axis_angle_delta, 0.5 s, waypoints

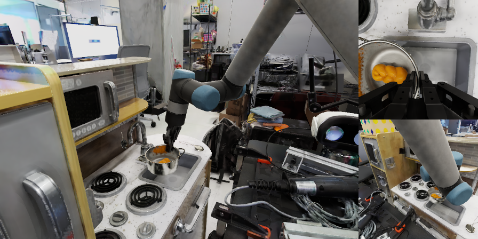R 632 -157 95, 17 9 -98, 7 -99 -8, 7. Camera 291 439 482, 42 -83 -37, -89 -45 0

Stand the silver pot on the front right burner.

position: -0.7 13.2 -0.3; rotation: 0.16 0.20 -0.97 0.3; gripper: 0.0
